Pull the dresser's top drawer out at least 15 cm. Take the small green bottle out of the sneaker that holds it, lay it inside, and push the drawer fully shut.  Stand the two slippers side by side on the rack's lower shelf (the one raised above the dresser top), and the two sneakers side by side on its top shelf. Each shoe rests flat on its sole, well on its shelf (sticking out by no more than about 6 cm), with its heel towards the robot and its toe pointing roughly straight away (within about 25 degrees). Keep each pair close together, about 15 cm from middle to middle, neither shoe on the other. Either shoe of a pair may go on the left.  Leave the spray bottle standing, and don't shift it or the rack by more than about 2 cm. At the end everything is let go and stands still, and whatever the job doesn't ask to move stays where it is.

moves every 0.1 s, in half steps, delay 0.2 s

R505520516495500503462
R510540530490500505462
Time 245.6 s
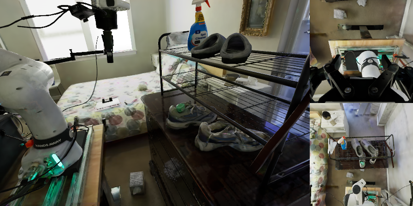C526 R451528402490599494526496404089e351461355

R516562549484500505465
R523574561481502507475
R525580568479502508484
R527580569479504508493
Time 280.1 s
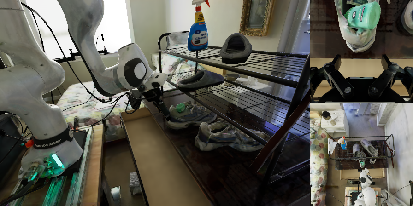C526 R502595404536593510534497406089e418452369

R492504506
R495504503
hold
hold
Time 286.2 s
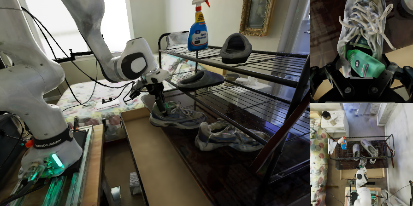C526 R502592412529596503497504400086e414451374

R444426491497548497490
R456434493495538496490
R471444493496526493490
R484458491496516493490
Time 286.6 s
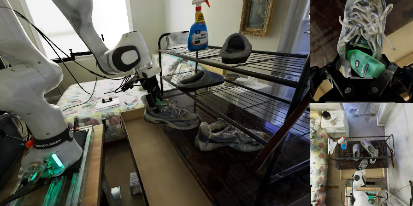C526 R495587412526597497476503403086e403449376

R490472491496510493490
R494478494497508495490
R495480496497508495490
R496480499497506495490
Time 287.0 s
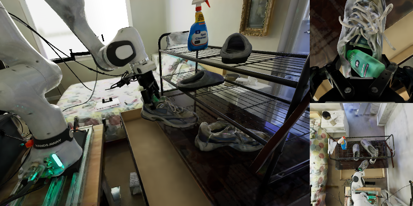C526 R493584411527596494471503404086e395448376

R498484499
R498490499
R499496498
hold
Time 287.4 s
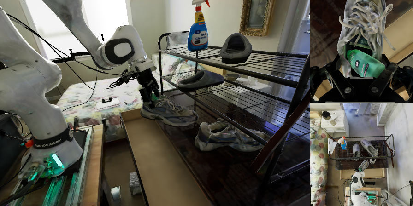C526 R492582411529596493468503405086e392448376

hold
R502504501
R504502501
R504502501
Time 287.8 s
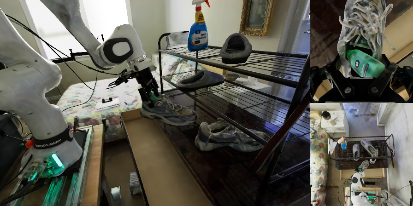C526 R492581411529595492468502405086e391448376

R504502501
R504502501
R504502501
R504502501
R504502501
R504502501
R504502501
R504502501
R504500501
R506500502
R506500502
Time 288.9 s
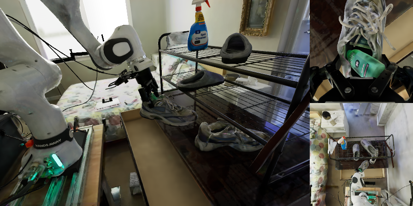C526 R492581411529595492468502405086e391448376

R504500501
hold
hold
hold
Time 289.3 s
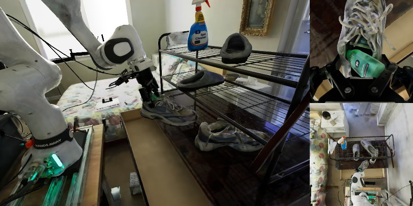C526 R492581411529595492468502405086e391448376

hold
R487476502500504500490
R473454506500508500490
R449416509499516502490
R428382516500522500490
R413356517501524498490
R405344517501526496490
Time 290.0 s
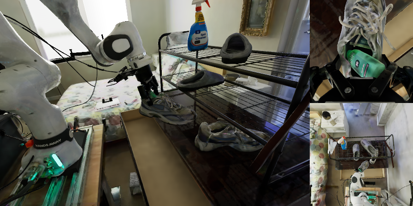C526 R490577412527596491463501407086e386449375

R407342517501522496490
R412344521504518495490
R431348535504508493490
R448352547502498492490
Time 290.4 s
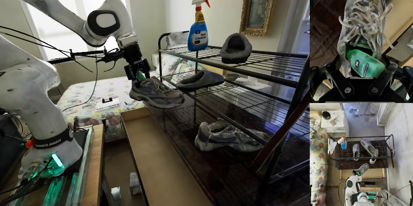C526 R480555415527595486453500412086e365453370

R475360561501484490490
R494368574500472487490
R515384580496458486490
R530396578492450485490
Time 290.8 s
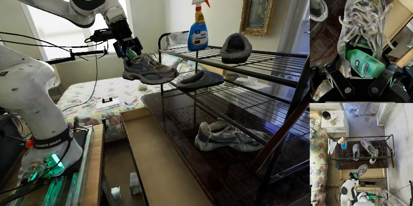C526 R475533421534593486453504412086e353459365

R542406576490448484490
R553410581490446484490
R576418586491442487490
R594424588493440489490
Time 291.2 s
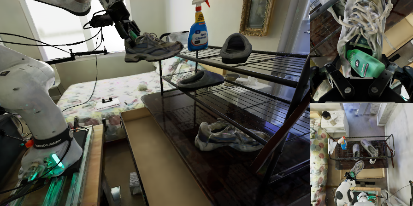C526 R480516431546589492472505404086e354458364

R604444576493448496490
R608464563496456501490
R606478556497462503490
R580488546497470503490
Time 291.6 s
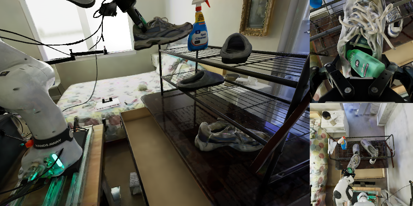C526 R493504440553585501498502400086e364454366

R580494539498476506490
R583498536498476506490
R594498533498476508490
R579498528498480506490
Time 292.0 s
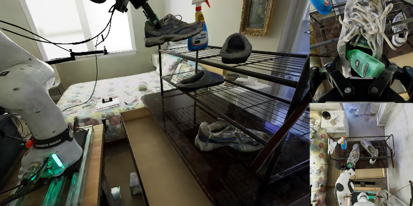C526 R504503443550586504507501400086e375450369

R585502528500482506490
R587506529500482508490
R596508527499480510490
R578506526500482508490
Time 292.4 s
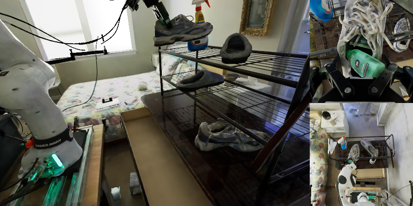C526 R516504444547588506512501401086e387448372

R580508527499482510490
R580508527498482512490
R586506526498480512490
R569504527499484510490
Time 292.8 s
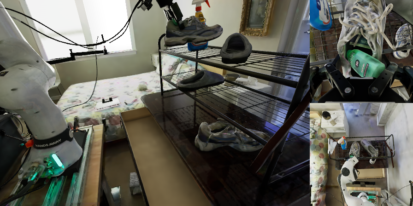C526 R528506445543590508517501401086e399448375

R573506527498484512490
R575508529498482512490
R577506530498482512490
R563504528501484511490
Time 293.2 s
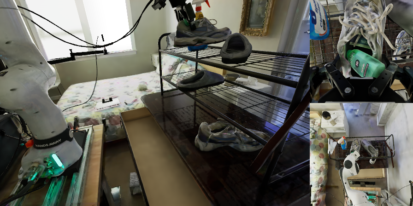C526 R540508445539592508521500402086e412451377

R548514527501484509490
R534520527501486509490
R523524528500486506490
R515522526500488506490
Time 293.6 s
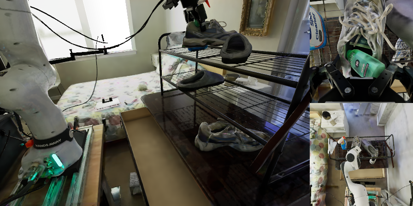C526 R550511445535593509524500403086e422454380

R509516524501488504490
R504512522501488504490
R498510520501490502490
R496510520501490502490
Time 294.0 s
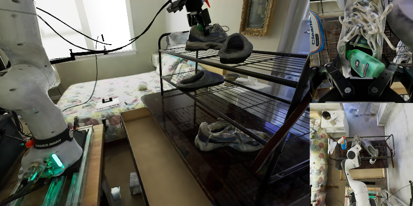C526 R553515446533594509525501403086e427456381

R494512519502490501490
R494514519502490501490
R494512519502490501490
R494508519502490501490
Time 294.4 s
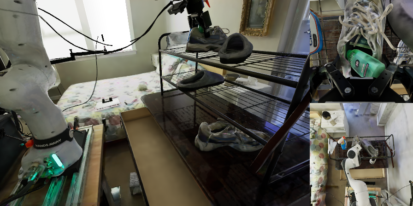C526 R554517446532594509526501403086e428457381

R494506519502490501490
R494506519502490501514
R494506519502490501500
R494506519502490501500
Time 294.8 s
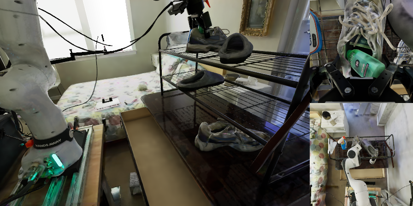C526 R554517446532594509526501403086e428457381

R492506520502492501500
R492508519504494501500
R493508517
R495508511
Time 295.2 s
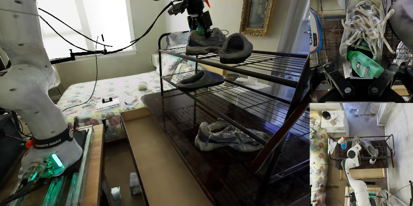C526 R554517447532594510529500404089e428457381

R495508511
R495508511
R495508511
R495508511
R495508511
R495508511
R495508511
R495508511
R495508511
R495508511
R495508511
R474494504
R454482499
R434468490
R414456480
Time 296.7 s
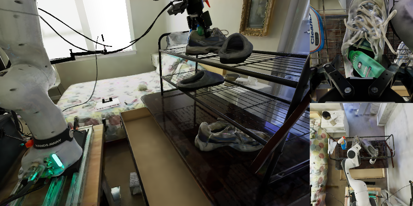C526 R553517448532594511530501405089e427456381

R404446464500500500460
R400442451500500500460
R421434423504494501460
R443428401508488500470
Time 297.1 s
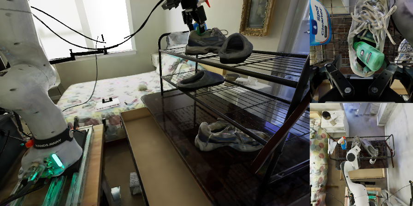C526 R546510448533593513531502405081e421453379

R471426376513480498479
R488426362516476496488
R496454369515472492500
R498478382514470490500
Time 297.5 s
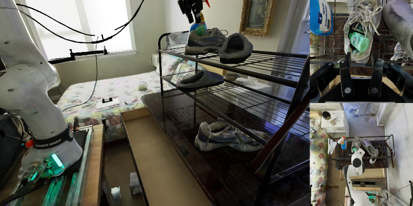C526 R542497436535591521539507408047e410450375

R493500412511474491500
R498524424512472487500
R503540430512470481500
R501542442512476483500
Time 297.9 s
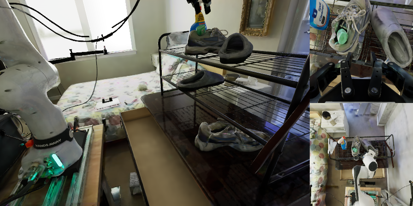C526 R545492419536587533553511416045e405449371

R503548436512476481500
R502548434513474479500
R498540445510478480500
R500544439510476480500
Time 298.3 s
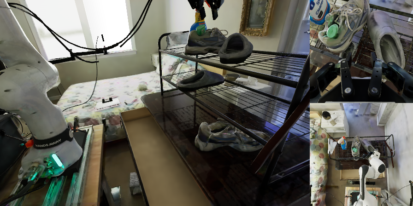C526 R549497410538581544566510425045e405449368

R503544442510476480500
R503540449510478480500
R506540452509480484500
R506536460509482486500
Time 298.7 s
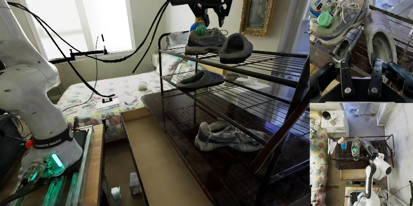C526 R551504399540574555577506436045e405449366

R506532468507484490500
R502526473509484492500
R498522480508486494500
R495514488507490498500
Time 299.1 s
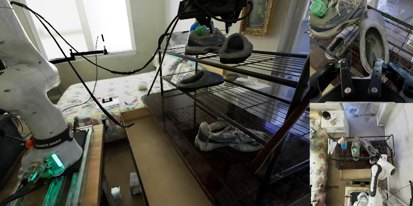C526 R553508394541569559581501442046e408449365

R494510492506490500500
R494508492506490500500
R495508490507490498500
R498508487507490498500
